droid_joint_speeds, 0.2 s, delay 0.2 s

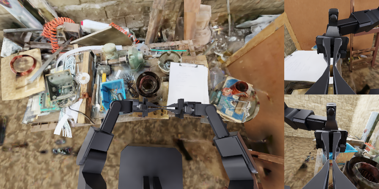R joints -45 22 42 -62 -15 65 -25, 479 -13 220, 0 100 1, 98 0 18, 5. L joints 42 -20 -35 63 14 -70 19, 479 12 221, 0 -100 -1, -99 0 -17, 6. Camera 374 99 885, 25 1 -97, 4 -100 0

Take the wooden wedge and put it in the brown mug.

[0.00, 0.00, 0.00, 0.00, 0.00, 0.00, 0.00, 1.00, 0.01, 0.00, 0.00, -0.01, -0.02, 0.00, 0.02, 0.82]
